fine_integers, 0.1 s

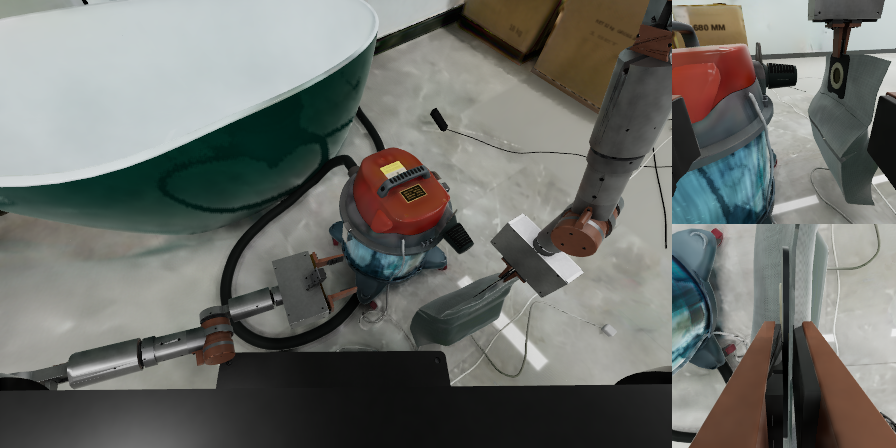R 413 -392 413, 0 0 -100, -87 -50 0, 4. L 415 -25 417, 33 -94 -5, -94 -33 0, 71. Base. Camera 155 1 1089, 50 -1 -86, -1 -100 1
41348,-39217,41281,27158,-15764,-41,362,41493,-2467,41730,14920,-10563,14220,7120,0,0,0

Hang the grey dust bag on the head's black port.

42181,-38843,41485,27162,-15843,-17,0,41498,-2466,41734,14917,-10571,14214,7200,0,0,-2
